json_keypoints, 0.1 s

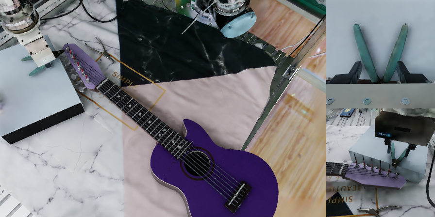R 580 -228 82, -5 2 -100, -32 -95 0, 53. Camera 795 335 758, -40 -24 -88, -61 79 6
{"arm": {"points": [585.7, -230.3, 202.1, 591.3, -193.2, 82.4, 568.1, -262.7, 82.2]}}

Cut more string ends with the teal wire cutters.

{"arm": {"points": [587.0, -225.7, 201.1, 592.1, -188.6, 81.4, 568.9, -257.7, 81.2]}}
